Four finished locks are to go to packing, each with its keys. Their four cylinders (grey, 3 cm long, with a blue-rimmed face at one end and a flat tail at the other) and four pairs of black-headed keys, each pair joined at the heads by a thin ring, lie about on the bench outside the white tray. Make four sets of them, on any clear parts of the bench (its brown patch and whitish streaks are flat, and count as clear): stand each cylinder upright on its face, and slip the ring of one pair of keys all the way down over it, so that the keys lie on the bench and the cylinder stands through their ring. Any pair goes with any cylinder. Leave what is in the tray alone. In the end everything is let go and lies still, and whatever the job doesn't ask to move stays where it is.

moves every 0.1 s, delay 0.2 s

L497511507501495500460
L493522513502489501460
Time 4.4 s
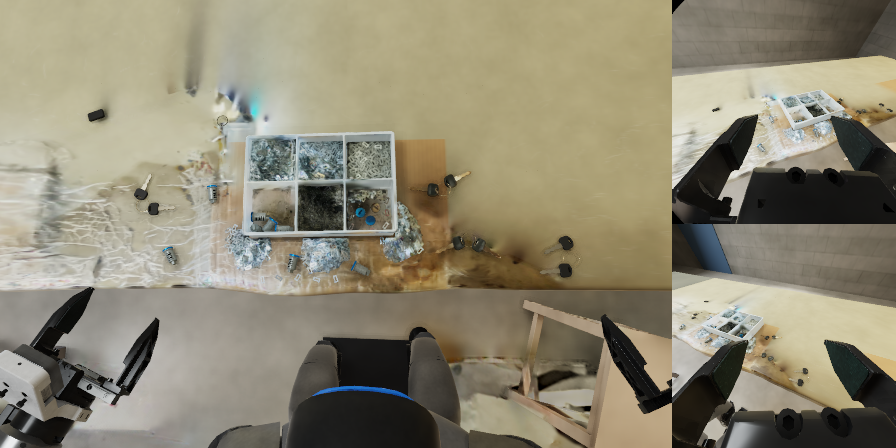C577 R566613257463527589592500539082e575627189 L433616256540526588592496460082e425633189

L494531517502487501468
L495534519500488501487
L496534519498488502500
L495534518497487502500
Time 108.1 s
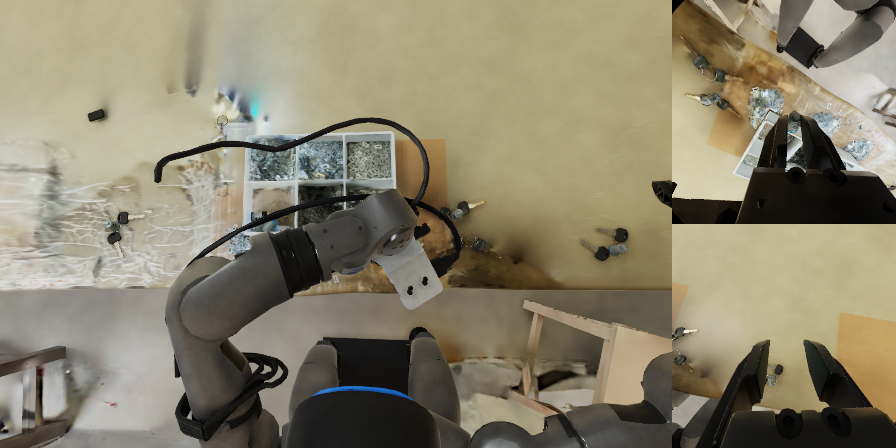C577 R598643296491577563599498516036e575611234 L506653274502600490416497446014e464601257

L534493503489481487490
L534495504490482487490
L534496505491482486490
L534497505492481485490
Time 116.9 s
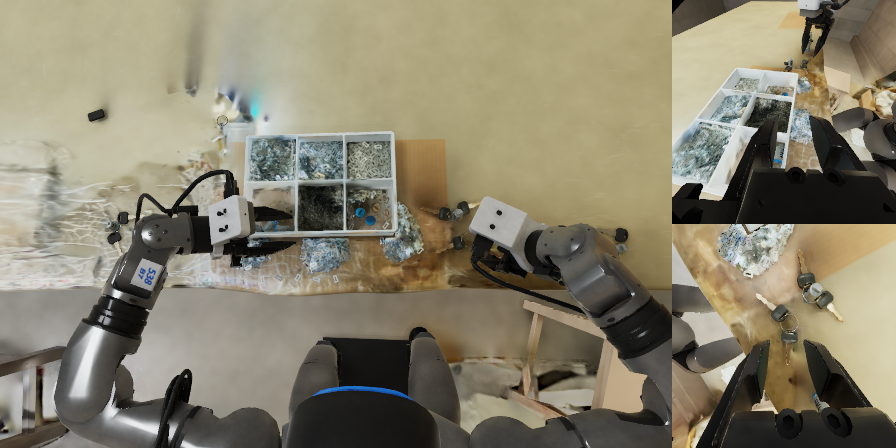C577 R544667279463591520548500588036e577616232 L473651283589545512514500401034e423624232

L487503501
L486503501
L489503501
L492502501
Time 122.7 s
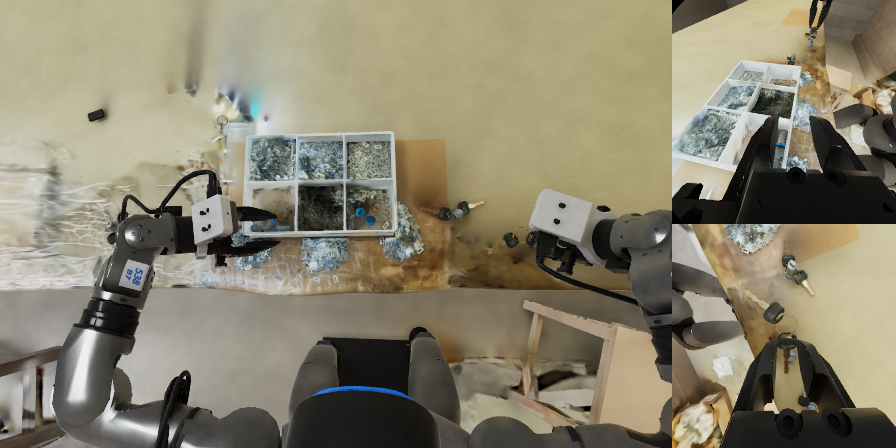C577 R560658279461590518538498593020e578612226 L468652283588546513516499401034e422624231

R515503498501498500490
R514502498
R512501499
R509500499
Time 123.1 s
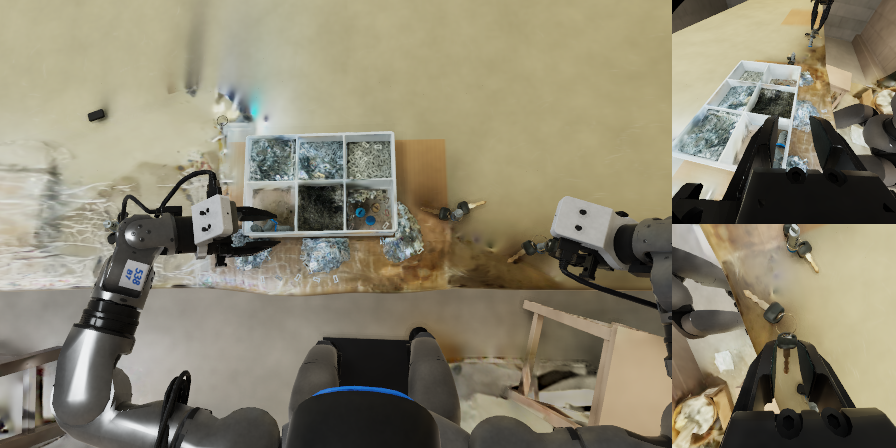C577 R566661277461591515536500593020e578612225 L468652283588546513516499401034e422624231

R506498501502499500490
R504499501
R504501502
R503503501
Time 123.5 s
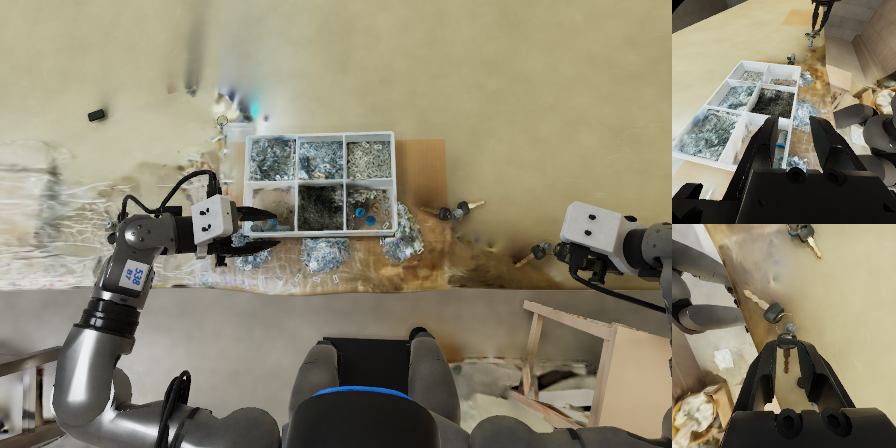C577 R570662276462591514535500594020e578613225 L468652283588546513516499401034e422624231

R502503502
R501500503
R500497504503500501490
R499496504
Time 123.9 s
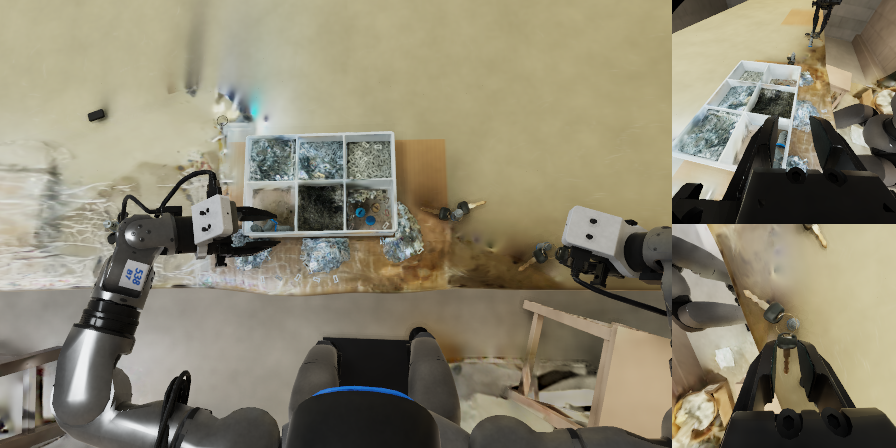C577 R571664275462591513535501594020e578613225 L468652283588546513516499401034e422624231

R499496504
R499496503
R499496503
R499497503
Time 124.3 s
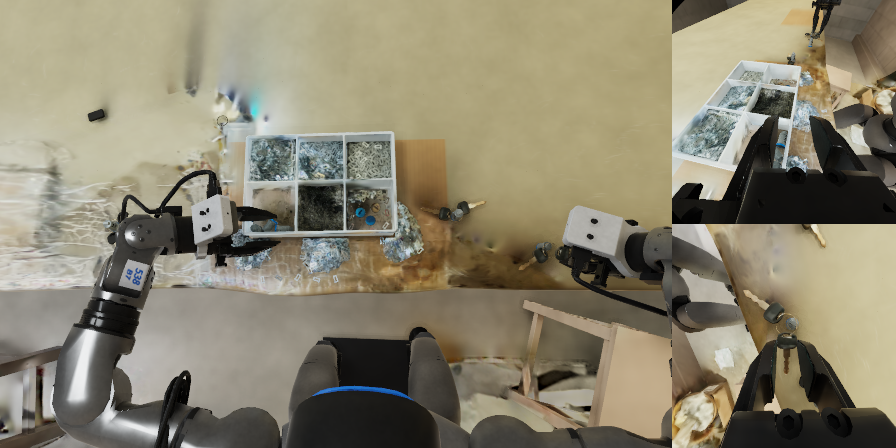C577 R571664275461591514535501594020e578613225 L468652283588546513516499401034e422624231

R500497502
R500498502
R500498502
R500498501
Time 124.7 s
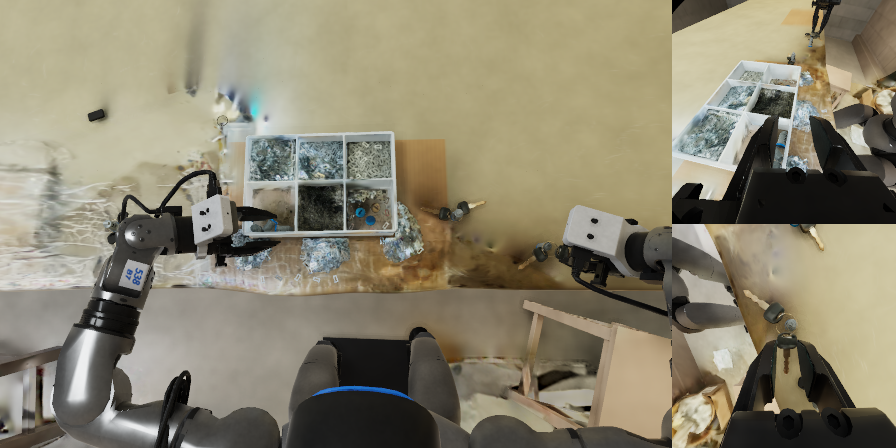C577 R571664275461591515535500594020e578613225 L468652283588546513516499401034e422624231

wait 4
R501502502
R503503504
R503506504
R502508501
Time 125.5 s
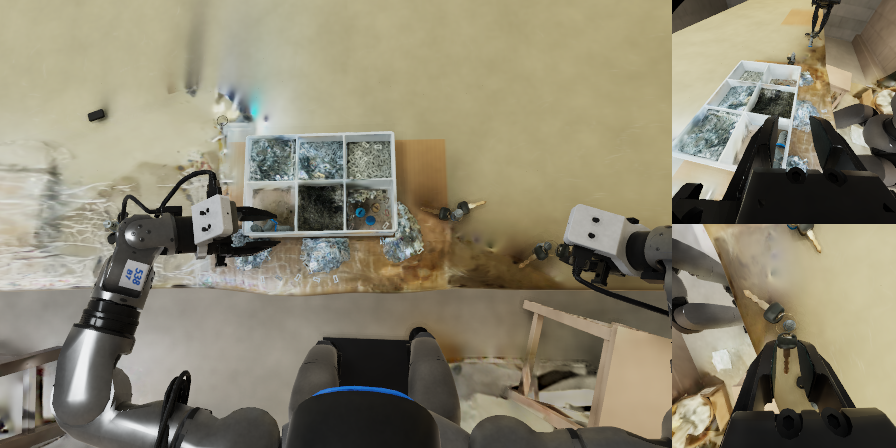C577 R571664276461591516535499594020e578613225 L468652283588546513516499401034e422624231

R502508499
R502509498
R502508498
R502506498
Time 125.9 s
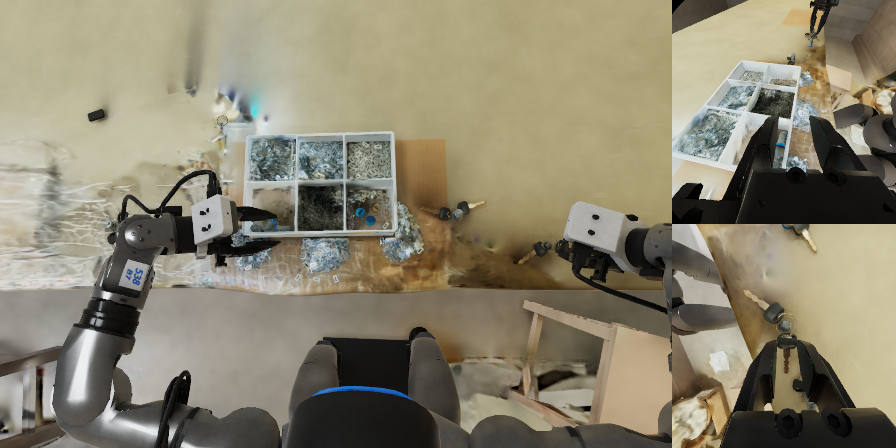C577 R571665277460590517535498594020e578614226 L468652283588546513516499401034e422624231

R502505498
R502505498
R502505497
R502505497
R501503498
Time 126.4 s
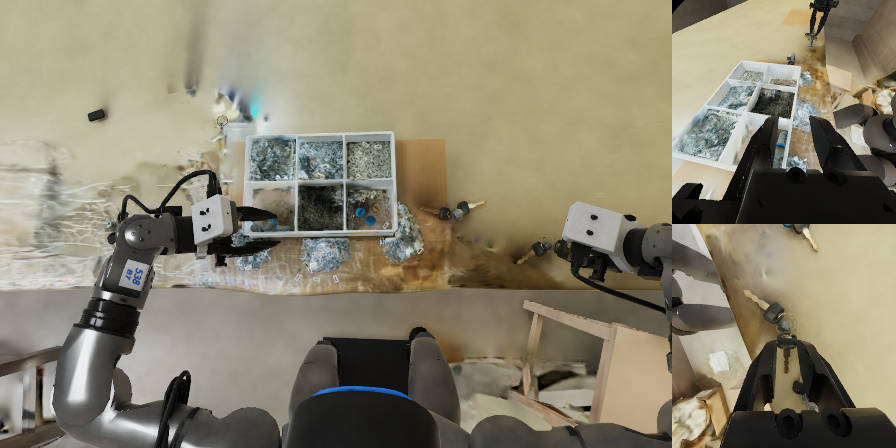C577 R571665277460590517535498594020e578615226 L468652283588546513516499401034e422624231

hold
hold
hold
hold
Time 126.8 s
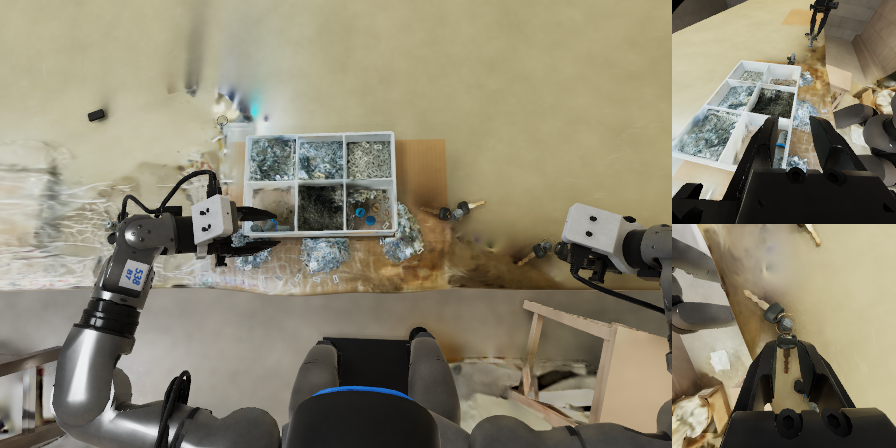C577 R571666277461591516535499594020e578615226 L468652283588546513516499401034e422624231

R501501499
R501500499
R501501499
R501501500
R501502500
R501503500
R501504500
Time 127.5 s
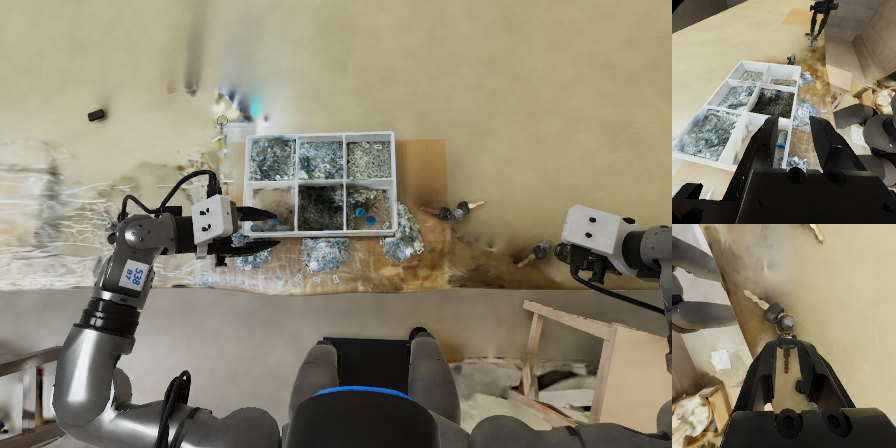C577 R572667277461591515535499594020e578615226 L468652283588546513516499401034e422624231

R501504501
R501504500
R501505499
R500500500500500500490
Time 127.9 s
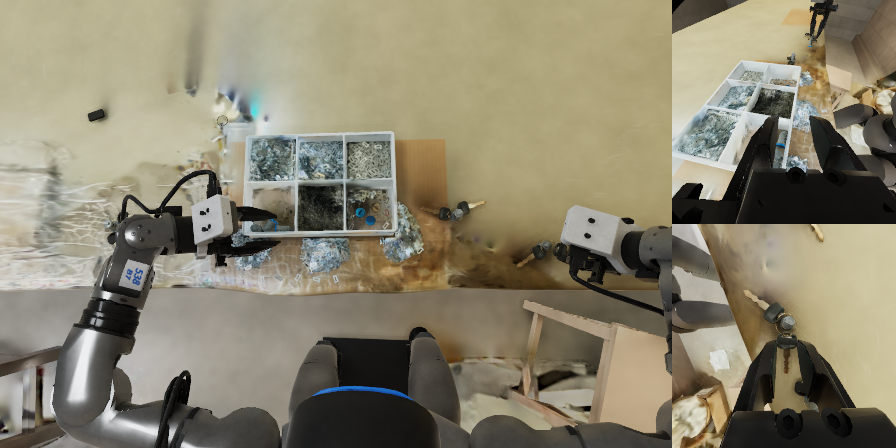C577 R572668277461591516534498594020e578615226 L468652283588546513516499401034e422624231

hold
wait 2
R499499501
R498497502499501500490
R498497501
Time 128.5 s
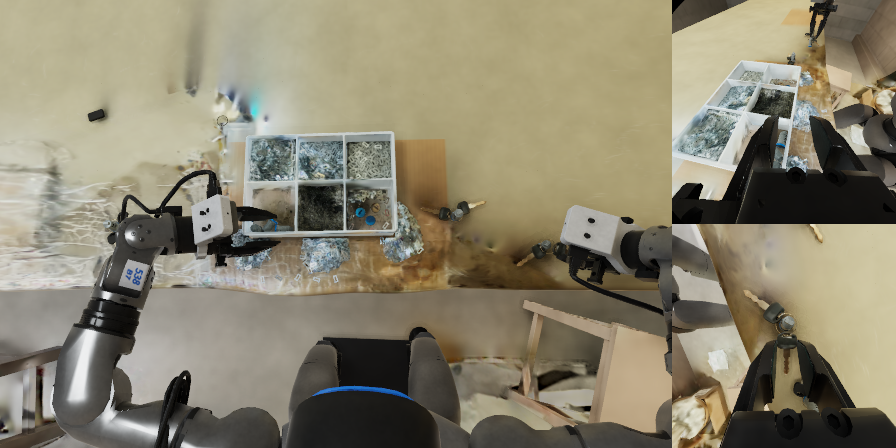C577 R572668277461590516534498594020e578615226 L468652283588546513516499401034e422624231

R499498501
R499499501
R499501502
R499502502
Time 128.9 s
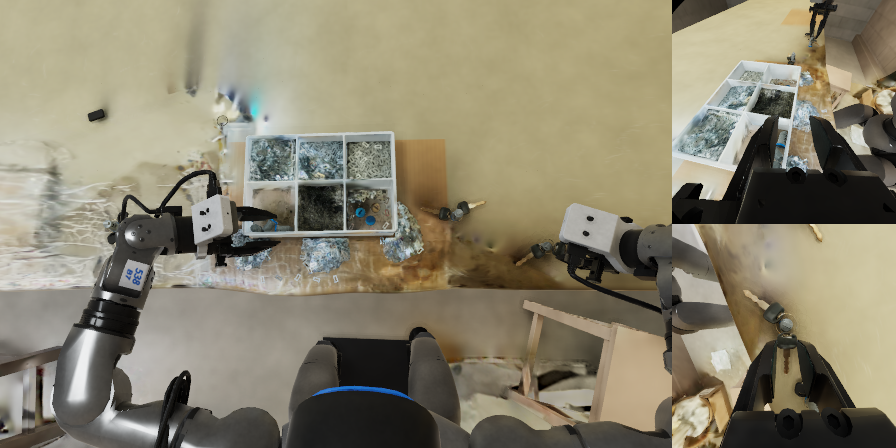C577 R571668277461591515535499594020e578615227 L468652283588546513516499401034e422624231

R500503501
R501505499
R501506499
R500506499
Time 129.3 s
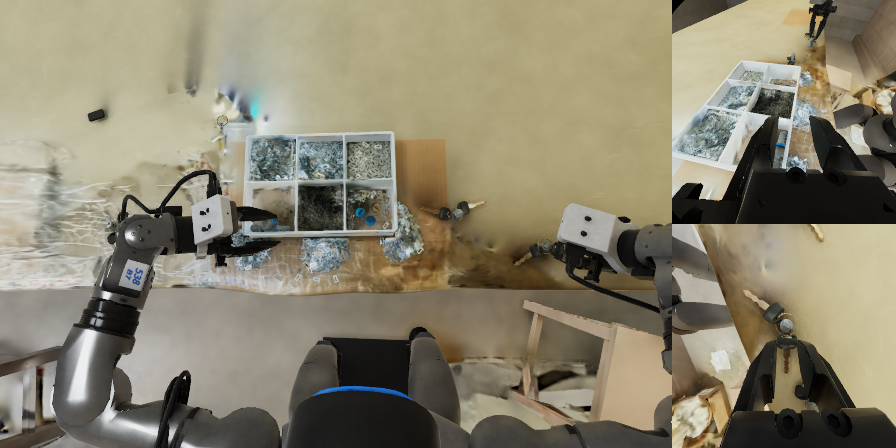C577 R571669277461591515535499594020e578616227 L468652283588546513516499401034e422624231

R500506498
R499506497
R498505498
R499504500
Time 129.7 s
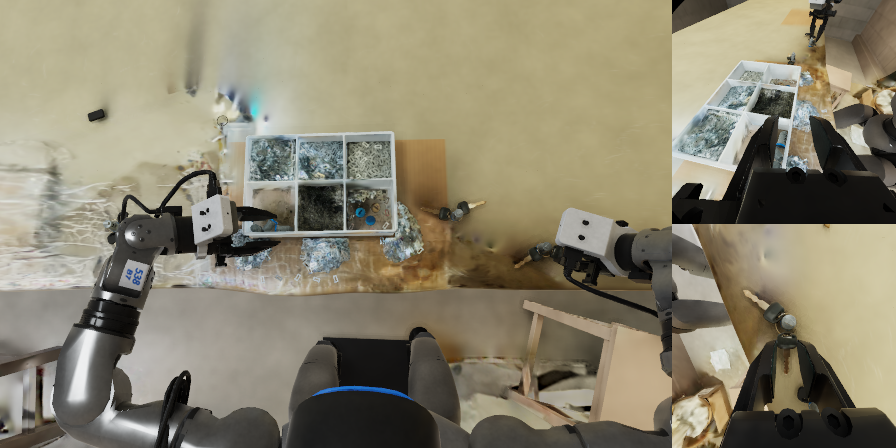C577 R572671276462591515535499594020e578616226 L468652283588546513516499401034e422624231

R499504501
R499504501
R499504500
R500503500
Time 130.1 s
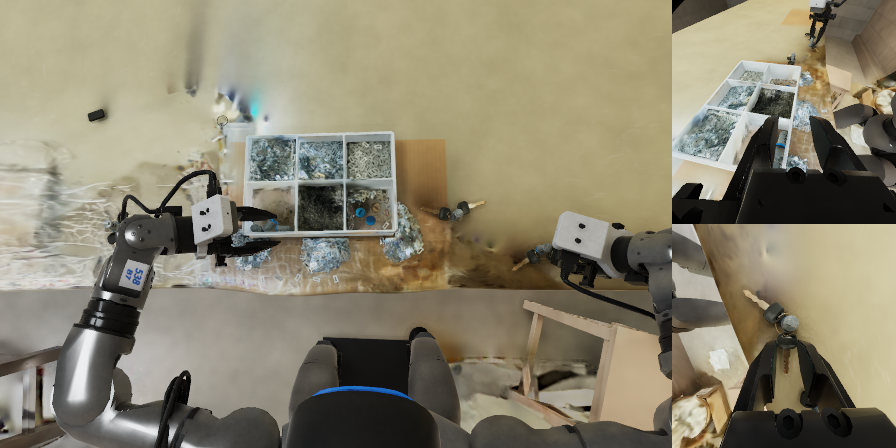C577 R571673276462591515534499594020e578617226 L468652283588546513516499401034e422624231

R500500500
R500500500500500500490
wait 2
R500500500500500500517
R500500500500500500517
R500500500500500500513
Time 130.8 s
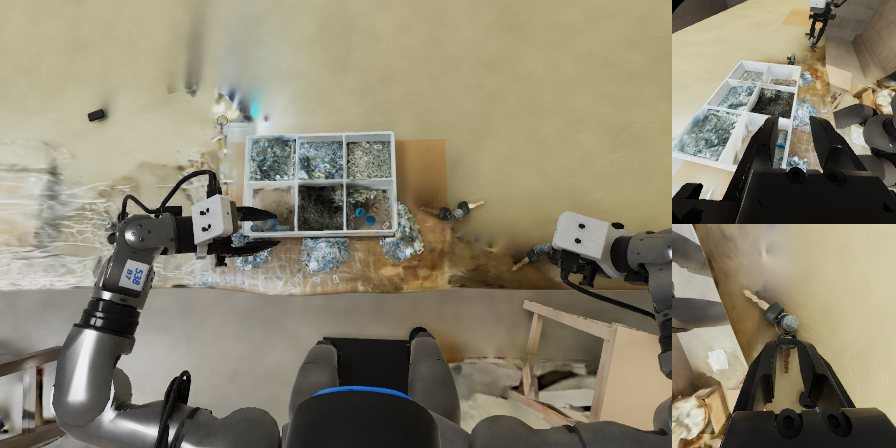C577 R571673276461591516534498594021e578617226 L468652283588546513516499401034e422624231

hold
hold
hold
hold
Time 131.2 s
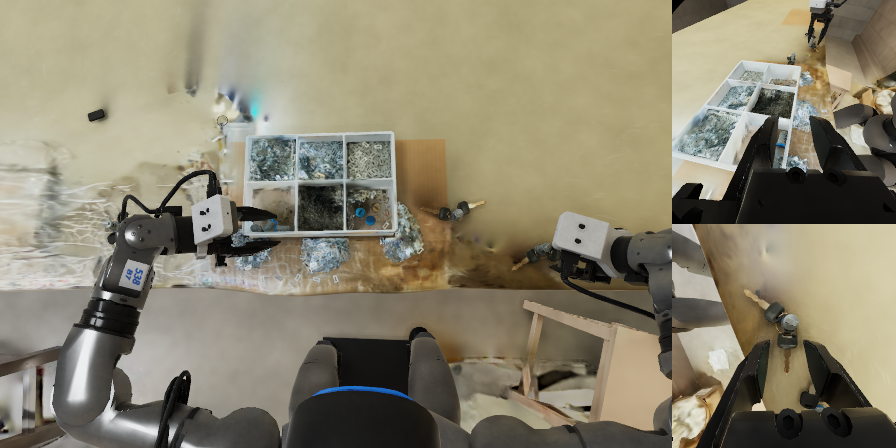C577 R571673276461591515534499594036e578616226 L468652283588546513516499401034e422624231

R500498500
R500497500
R500487500
R500476501
R500469501
R499468500
R499476500
R500483500
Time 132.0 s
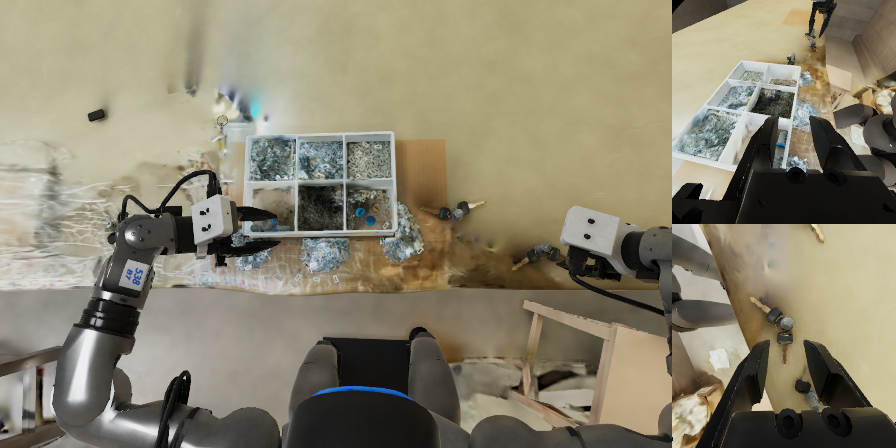C577 R571665276462591516534498594036e578614225 L468652283588546513516499401034e422624231

R500491500
R501494500
R502496500
R501497500
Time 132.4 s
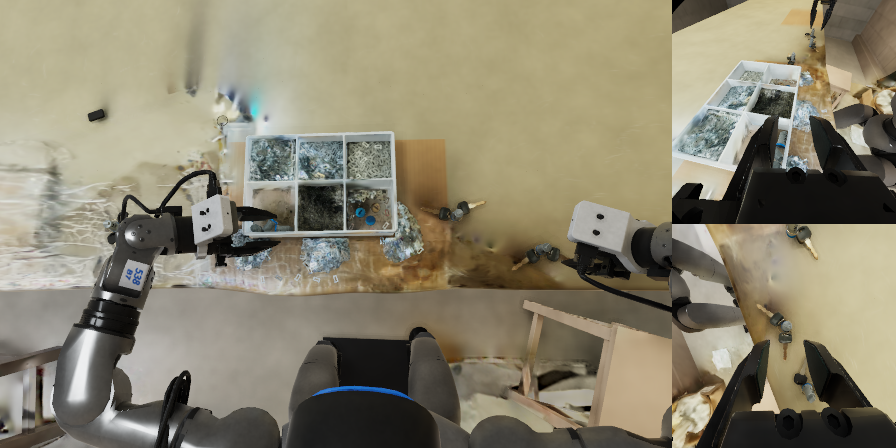C577 R571661276461591515534499594036e578613225 L468652283588546513516499401034e422624231

R501497501
R501497501
R500498501
hold
hold
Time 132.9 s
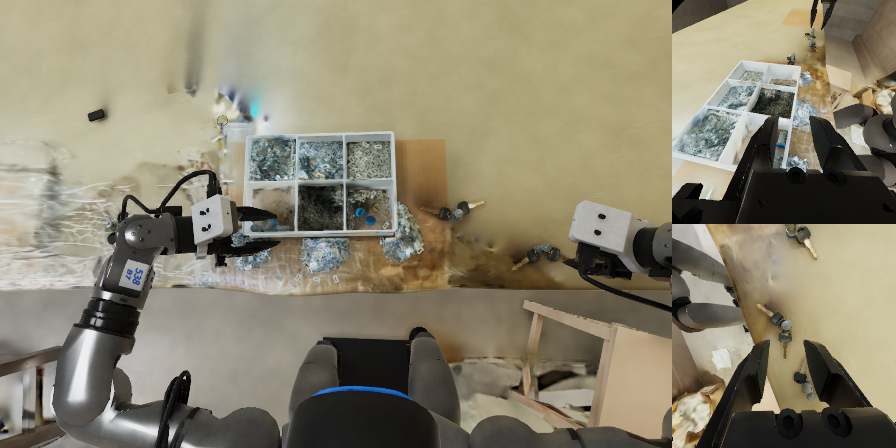C577 R571660276461591515534499594036e578612225 L468652283588546513516499401034e422624231

hold
hold
hold
hold
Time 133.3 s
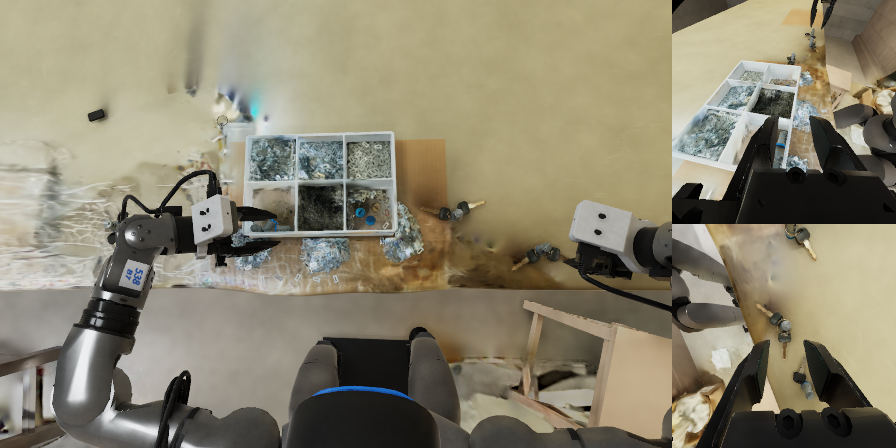C577 R571660276461591516534498594036e578612225 L468652283588546513516499401034e422624231

hold
hold
hold
hold
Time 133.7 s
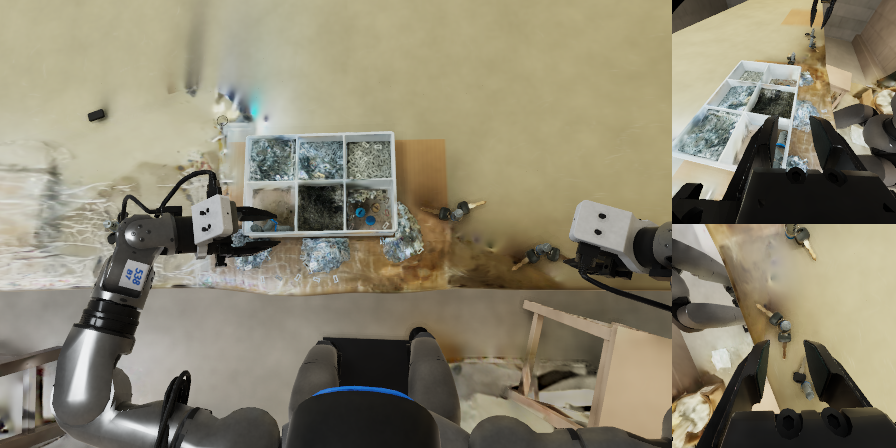C577 R571660276461591516534498594036e578612225 L468652283588546513516499401034e422624231

hold
hold
hold
hold
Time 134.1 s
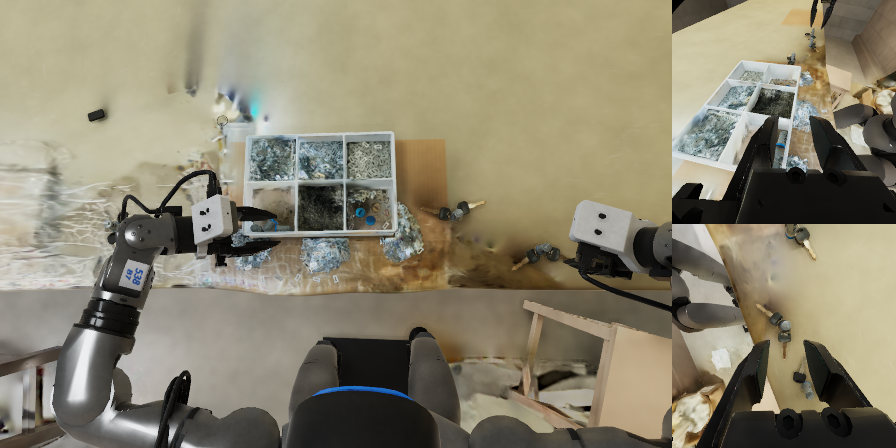C577 R571660276461591516534498594036e578612225 L468652283588546513516499401034e422624231

done
